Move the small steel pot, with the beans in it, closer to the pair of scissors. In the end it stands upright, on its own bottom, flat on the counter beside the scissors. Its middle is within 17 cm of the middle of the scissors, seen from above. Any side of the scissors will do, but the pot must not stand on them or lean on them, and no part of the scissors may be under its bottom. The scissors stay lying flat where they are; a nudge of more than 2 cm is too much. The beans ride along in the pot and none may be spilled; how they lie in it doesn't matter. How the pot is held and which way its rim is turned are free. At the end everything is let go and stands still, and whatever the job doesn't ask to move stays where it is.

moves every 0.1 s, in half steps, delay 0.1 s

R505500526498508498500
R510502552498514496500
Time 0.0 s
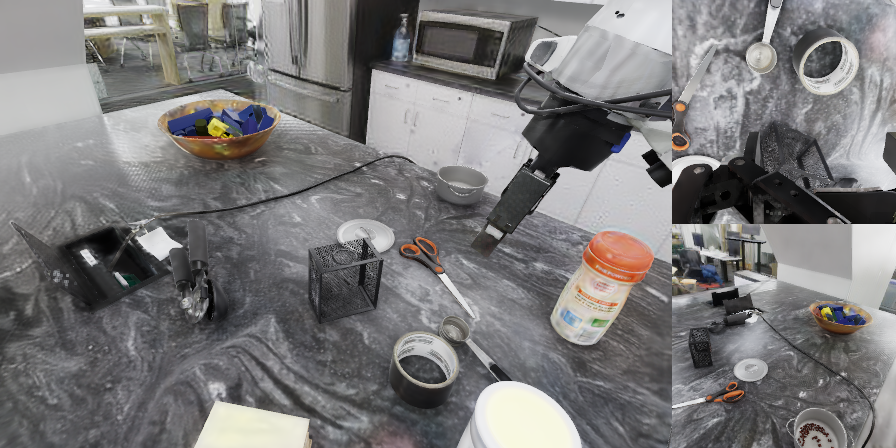C536 R548570335471596503442485420089e683500303

R515504580496522494494
R517504597496526492494
R520504603496530490495
R515500578498522492500
R513498576498522490500
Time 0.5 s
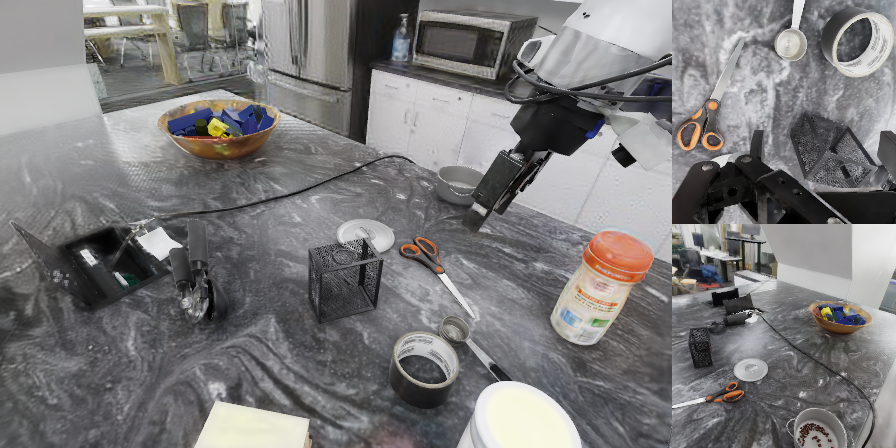C536 R551572349473596504432484428083e681499303

R513498578498524490500
R515498592498528488500
R511498574498522490500
R511500578496522490492
R511502582496524490492
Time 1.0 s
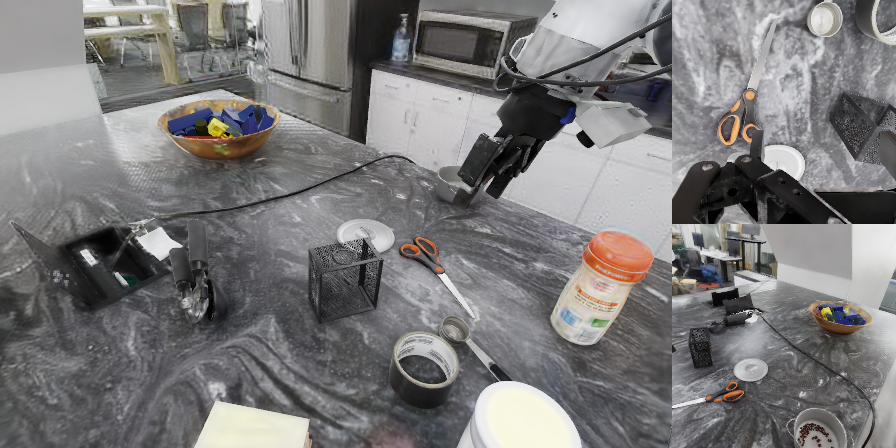C536 R554574363477597506422485439081e675498305

R515502594496528488494
R513500576498522490500
R511502578496522488500
R511504582496524488500
R513506594496528488500
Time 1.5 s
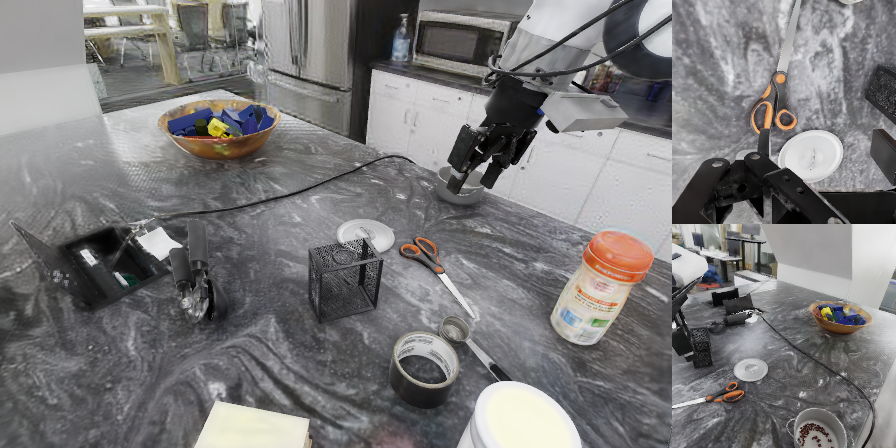C536 R556576377482598506414487451075e669496309

R511502576496522490500
R511504578496524490493
R513506582496526488493
R515506594496528488495
R513504576496522490500
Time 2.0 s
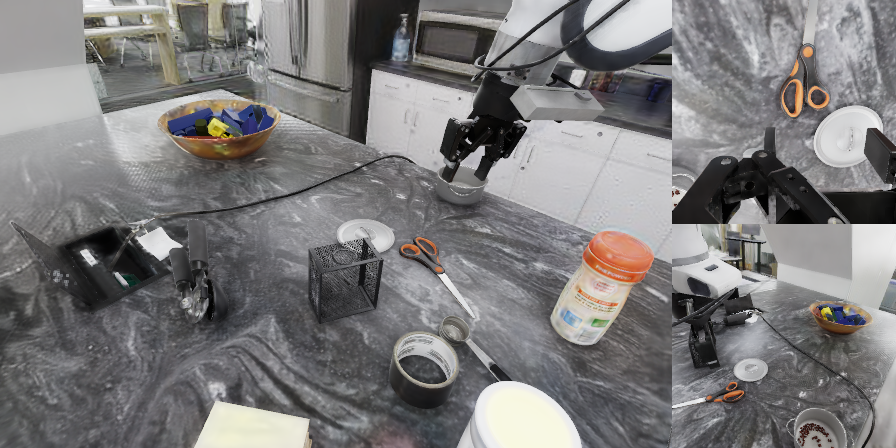C536 R558578390485599506408489463067e663495314

R511506580496522490500
R513508584496524488500
R515510594496528488500
R511506576496522490500
R511508580496522490492
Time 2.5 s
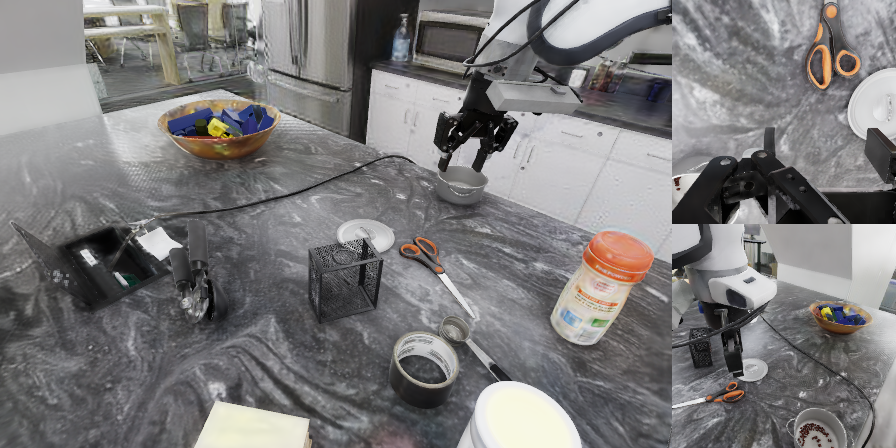C536 R561581404490599506403491476068e657496321

R513508584496524488492
R515510594496528488494
R513506578496522490500
R511510582496522488500
R513512586496524488500
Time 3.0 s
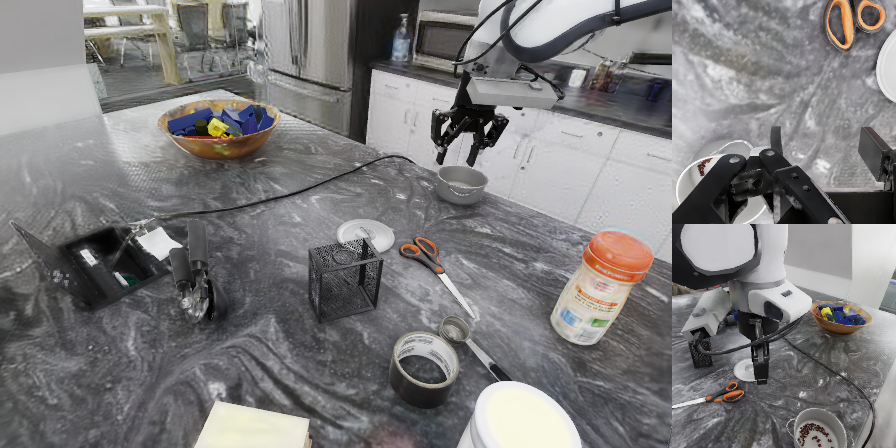C536 R564585419494600504401494491060e650497331

R513514594496528488500
R511510576496522490500
R513512580496524490492
R513514584496526488492
R515518594496528488494
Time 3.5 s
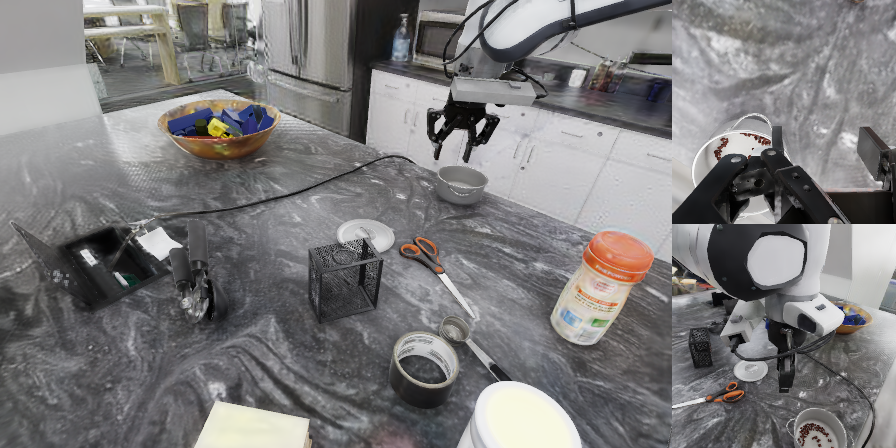C536 R566588431497600503400497503055e644500339

R513514578496522490500
R511520580496520490500
R511522578496520490500
R511522576496520490500
R510522572496518490500
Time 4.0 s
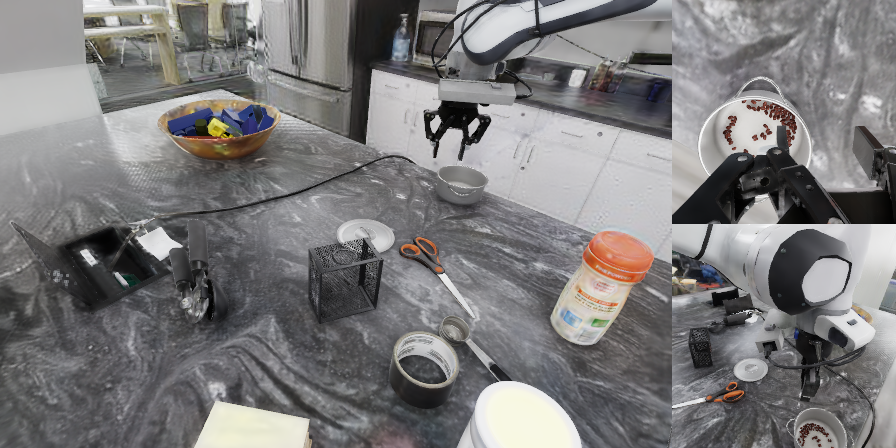C536 R568594445501600500401501517052e638505349

R508514554498514492500
R505514540498510492500
R503514528498506494500
R505514522498504494500
R507514522500504496500
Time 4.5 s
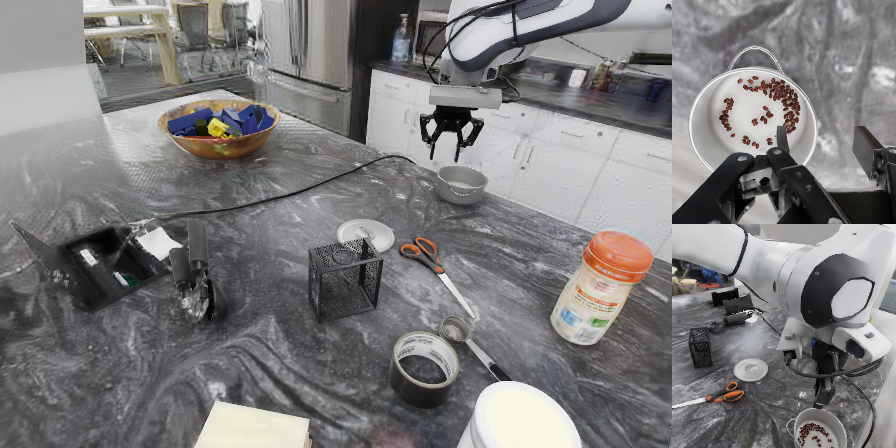C536 R569598452503600499402503521052e635509355

R507512520
R507512522
R503510524
R503512526
R501508524
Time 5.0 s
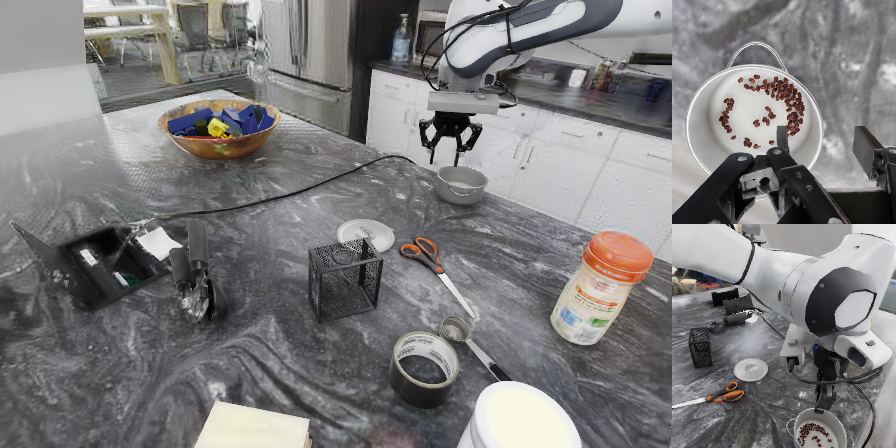C536 R570602453504600498403504522052e634510356

R501504522
R501500518
R501496518
R500496514
R500498510
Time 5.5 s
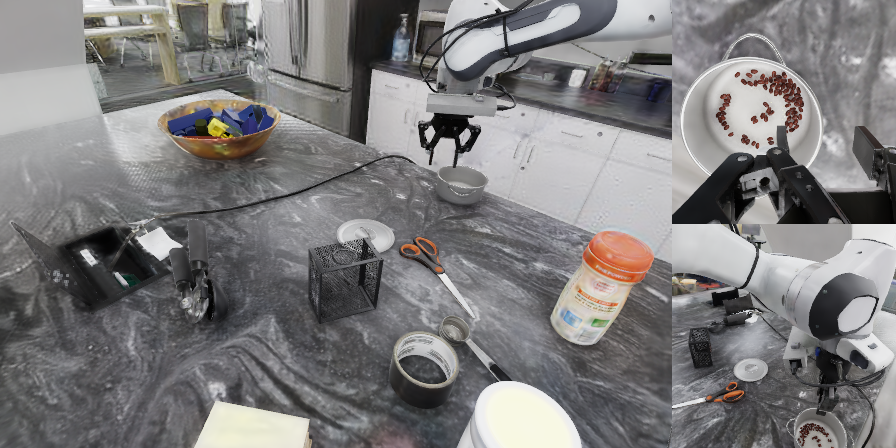C536 R570602455504600499403504523052e633511358

R500500506
hold
hold
hold
R502498496
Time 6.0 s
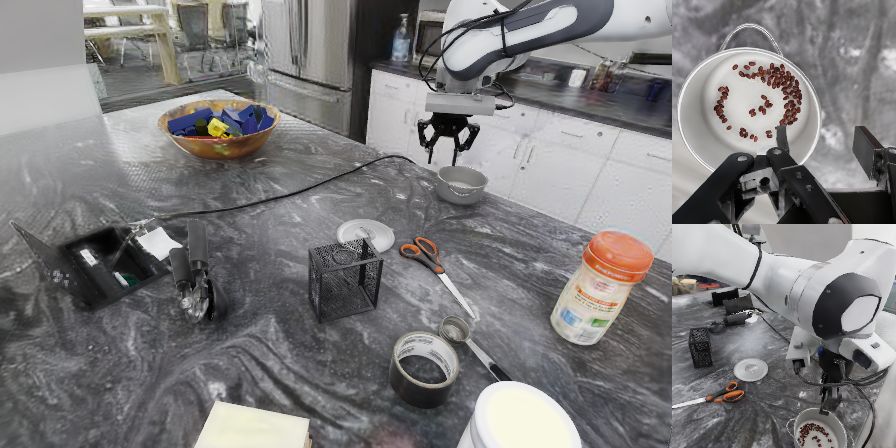C536 R570603456504600499403504523052e633512358

R502498496
R502498496
R502498496
R502498496
R502498496
R502498496
R502498496
R502498496
R502498496
R502498496
R502498496
R502498496
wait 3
R498524498
R496552500
R496574500
R494588504
R492582506502500502490
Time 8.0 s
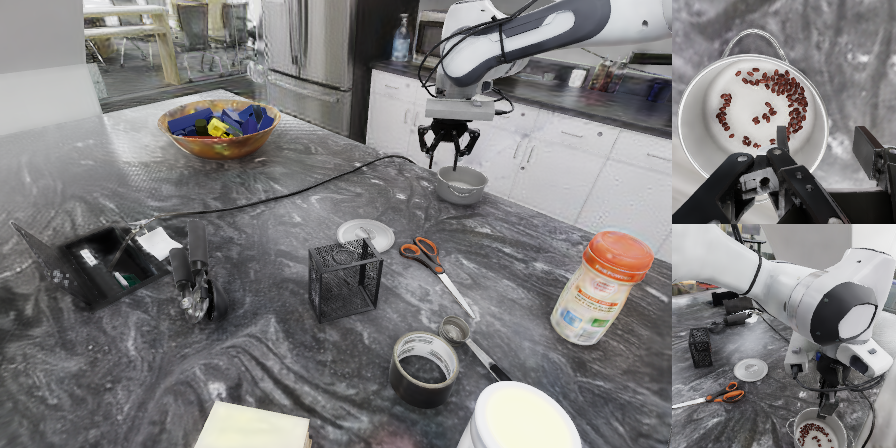C536 R571608455506600498403506523052e632512359

R492570506502500502490
R492546506502500502460
R492528508504500502460
R490516508504500504460
R490512508504500504470
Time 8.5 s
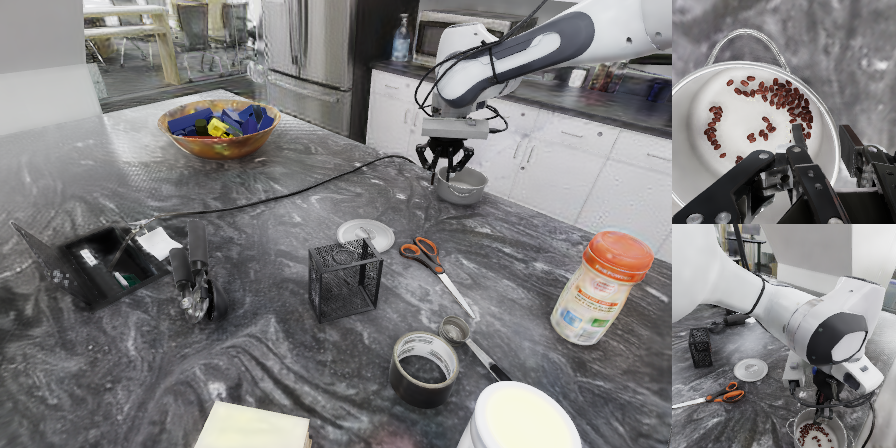C536 R571615455506600497403507523021e631514361

R492512508504500504479
R492512508504500504489
R494512504
R496512502
R498512500
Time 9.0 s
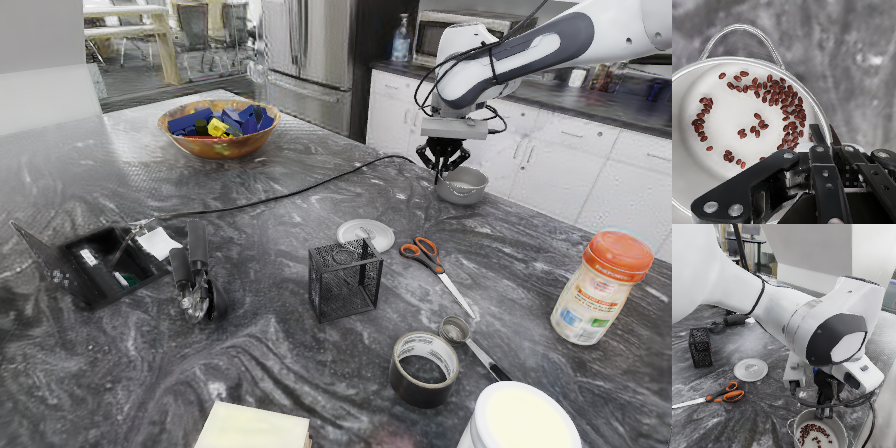C536 R570615456505600499403505523004e631514361

R498512498
R498512498
R498512498
R498512498
R498496500
R496480502
R496446502
R496412502
R498416500
R502432496
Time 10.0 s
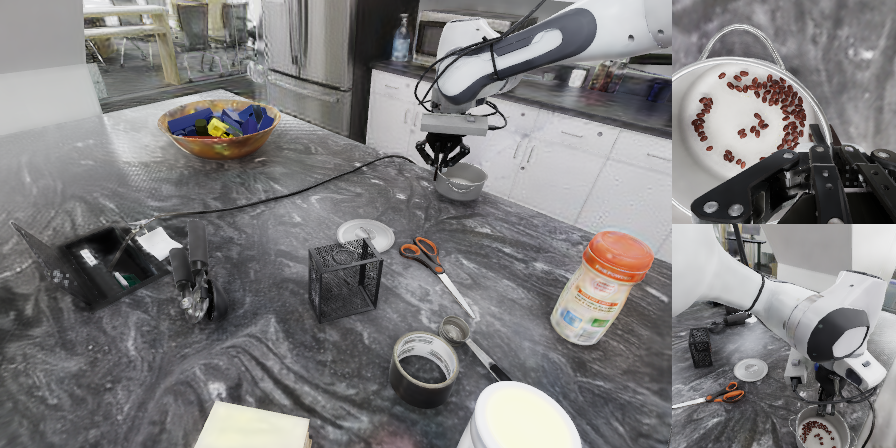C536 R569610457504600500403504523004e631513360

R504456492
R504474492
R504482492
R502482496
R502486498
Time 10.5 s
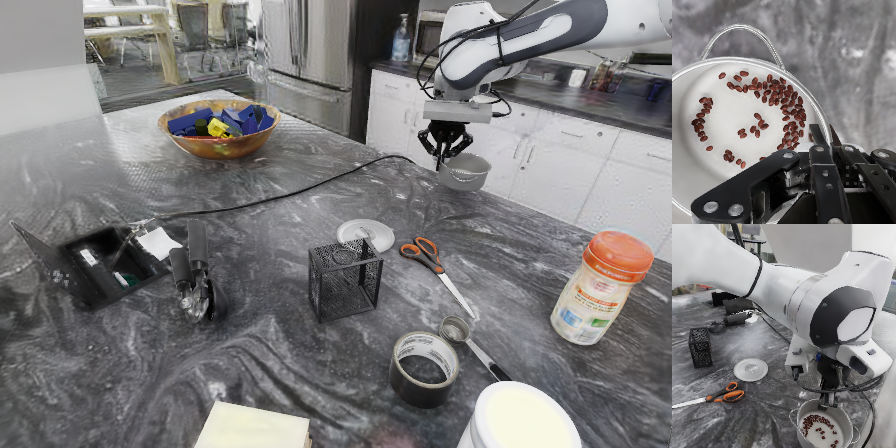C536 R569606456504600500403504523004e632512359

R500490500
R500496500
hold
hold
hold
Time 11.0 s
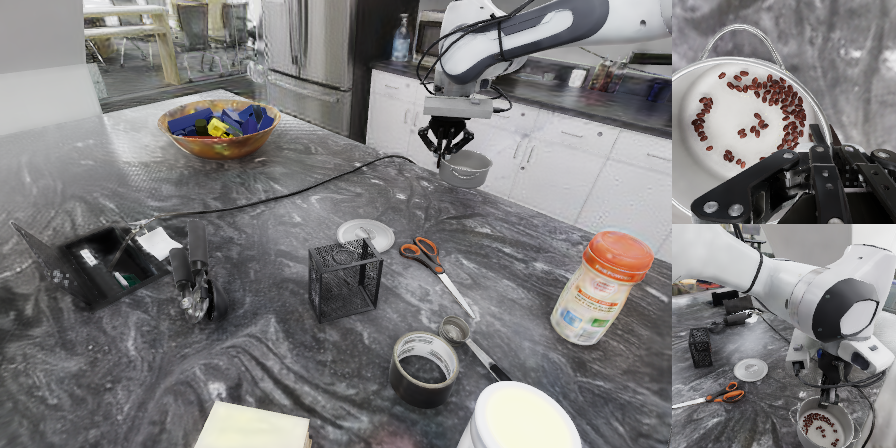C536 R569604456505600499403505523004e632512358

R501500478500504500496
R501496456500508500496
R499494426500514500496
R503490404500516500496
R507490402500516500496
R511490398502516502496
R513492398502516502496
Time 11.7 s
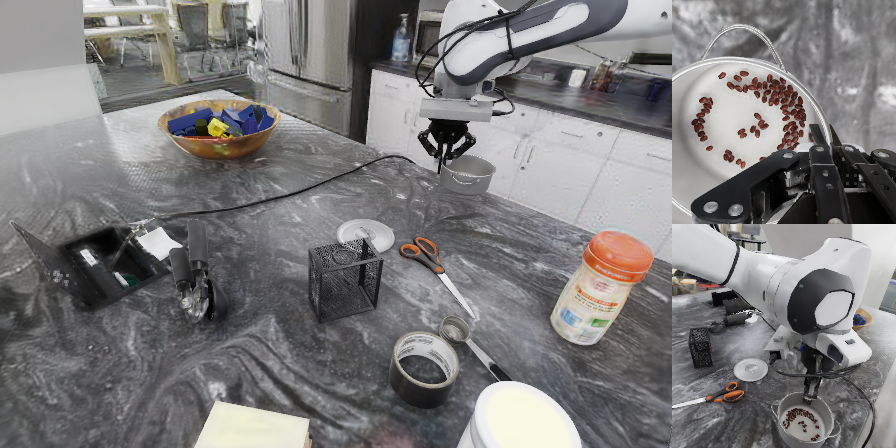C536 R568603444506600497405507531004e634508353

R512494396504518502496
R511498416506514504496
R509500414506514504496
R507502410506516504496
R507502402506518504496
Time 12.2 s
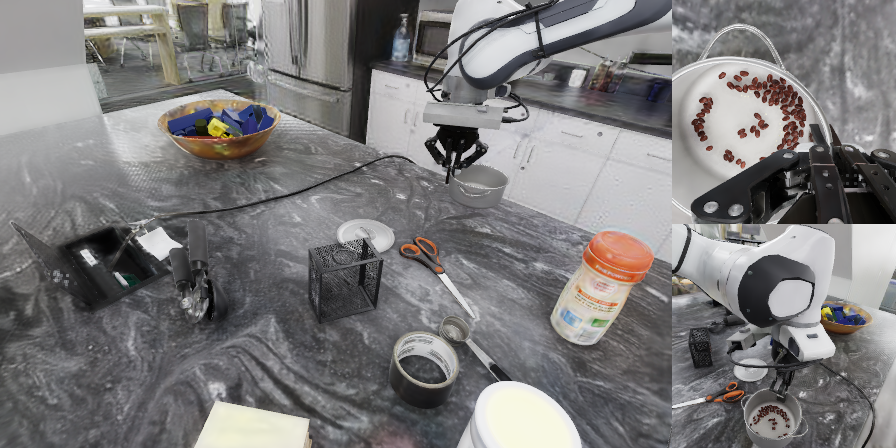C536 R568601427506600495409507541004e640502342

R505502418506514504496
R505508416506514504496
R507514414506516504496
R505522408506516504496
R505520424506514504496
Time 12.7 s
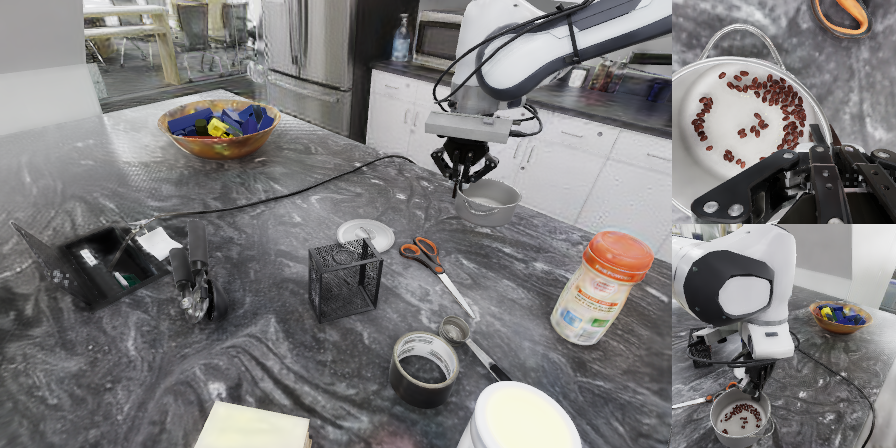C536 R568602411506600495414508550004e645498334

R504534442506510504496
R505544462506508504496
R505550474506506504496
R503550480504504504496
R502538486504504504496
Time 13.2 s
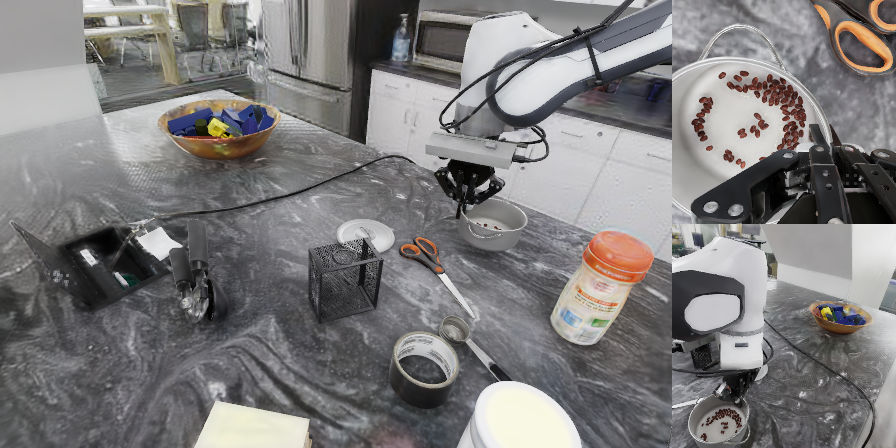C536 R569607403506600495416508554004e648497331

R498532490504502504496
R494528494506502504496
R492528496504500504496
R492530498504500504496
R492530500
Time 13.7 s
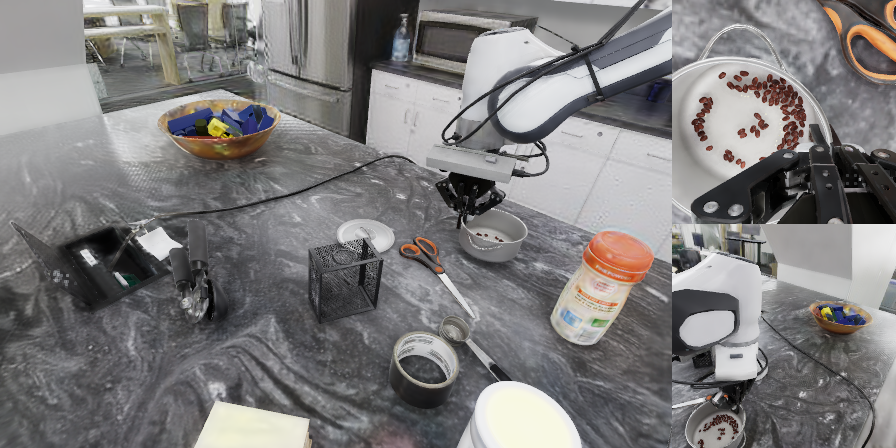C536 R570612402506600495417507555004e648497331

R492532500
R492528500
R492522500
R492516500
R492512502
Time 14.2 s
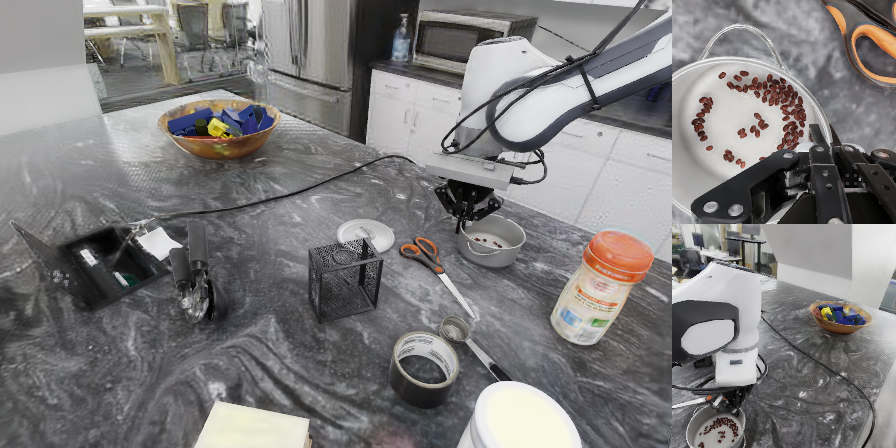C536 R570614401506600495417507555004e647498332

R492512502
R494512500
R498508500
R500504500
R502504502
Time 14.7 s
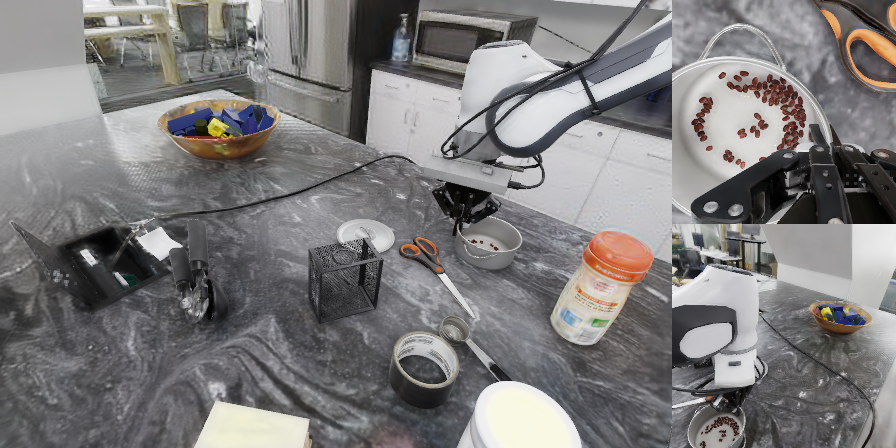C536 R568616401504600497416505555004e647498332

R502504502
R504504502
R504504502
R504504502
R502504502
R502500500500500500532
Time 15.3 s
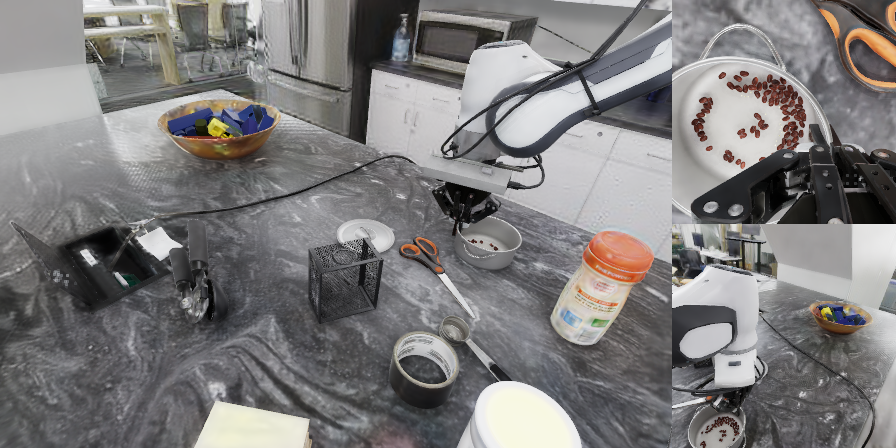C536 R568616402504600497417505555004e647498332

R502496500500500500532
R502492500500500500530
R500486500500500500520
R498468500500500500512
R498450500
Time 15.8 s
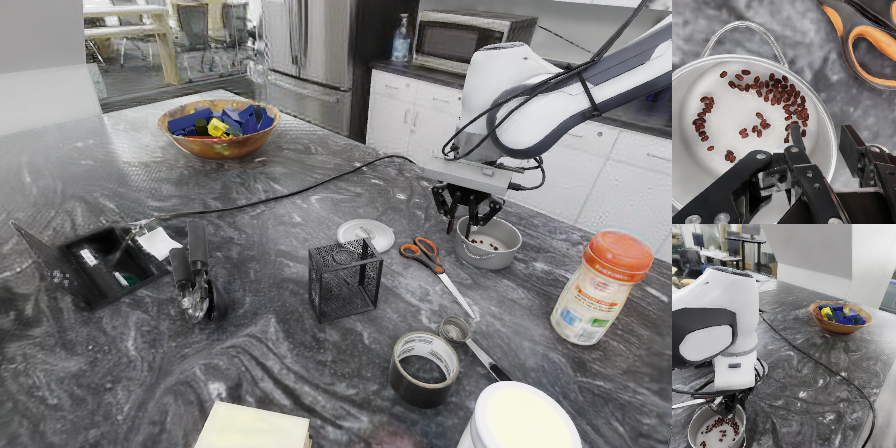C536 R569616402504600497417505555036e647497331

R498410500500500500513
R500372498500500500513
R502346496500500498511
R502336494
R504378492
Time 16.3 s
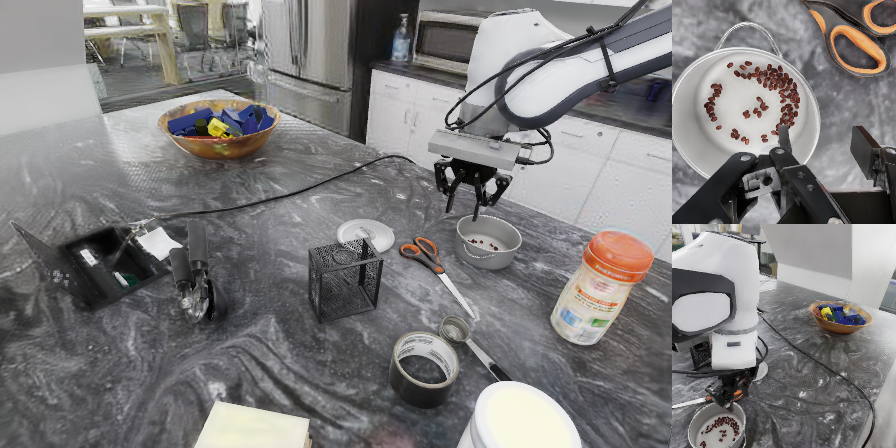C536 R568602403503600498417504555049e651497328

R504424492
R504462492
R504482494496498494500
R504486494496500496500
R500486498
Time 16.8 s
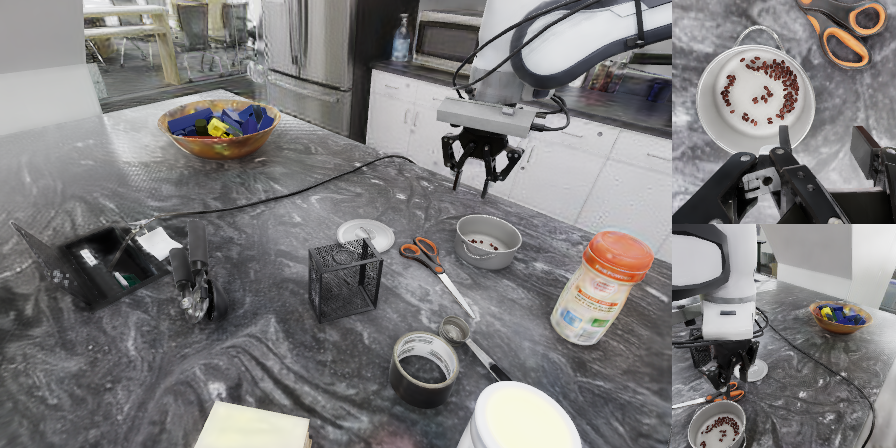C536 R569591402503600498417504555049e654496325

R498488500
R498492500
R498498500
hold
hold
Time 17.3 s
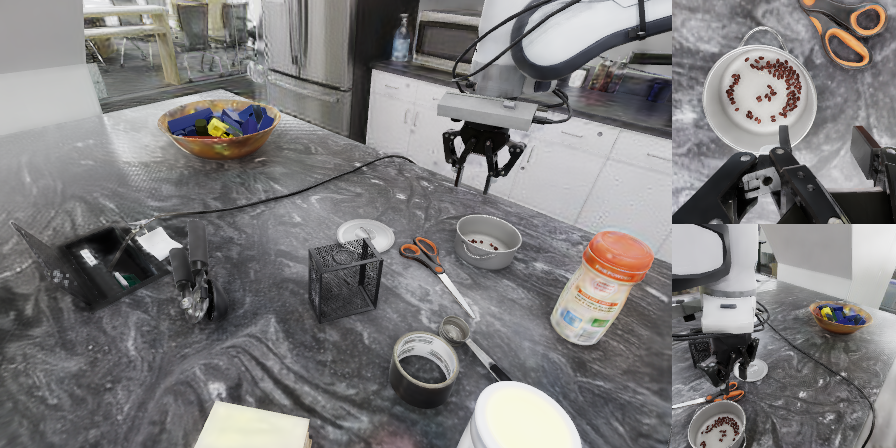C536 R569589402504600498417505555049e654496325

hold
hold
hold
hold
hold
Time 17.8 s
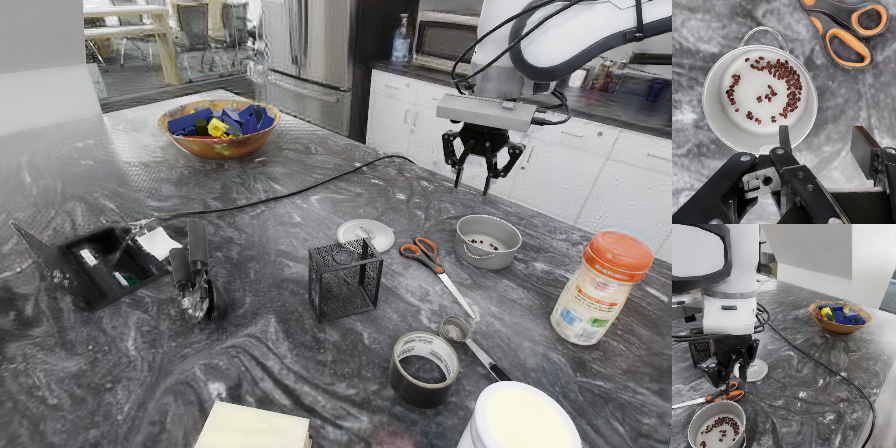C536 R569590402504600497417505555049e654496325

hold
hold
hold
hold
hold
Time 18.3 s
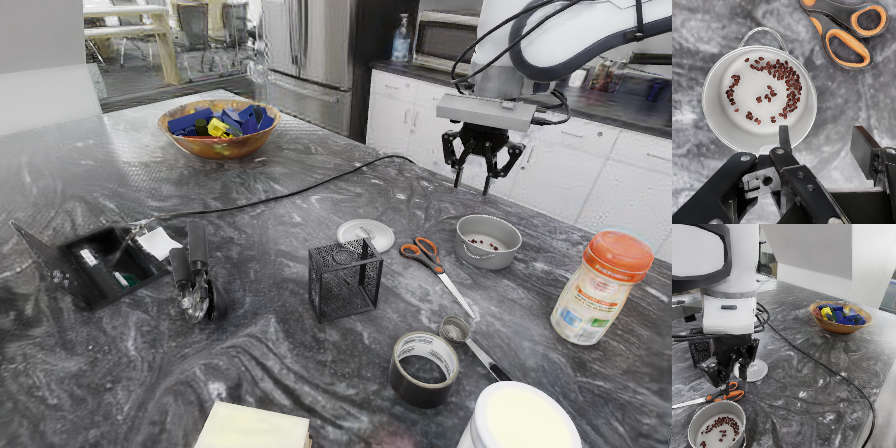C536 R569590402504600497417505555049e654496325

hold
hold
hold
hold
hold
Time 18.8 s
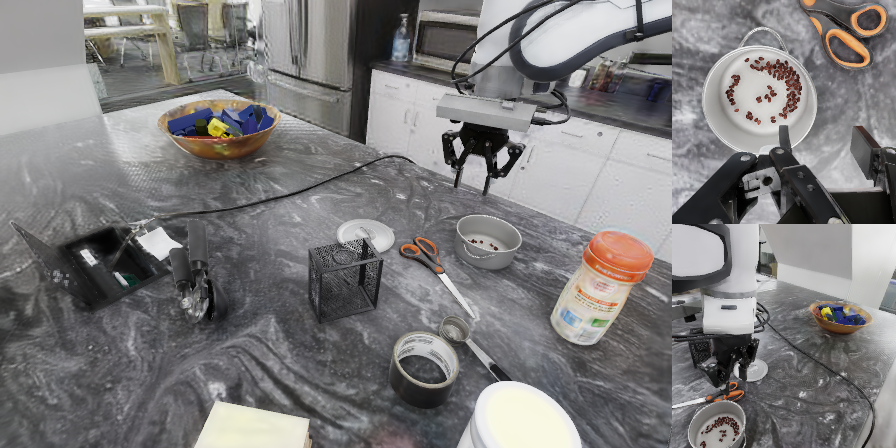C536 R569590402504600497417505555049e654496325

done
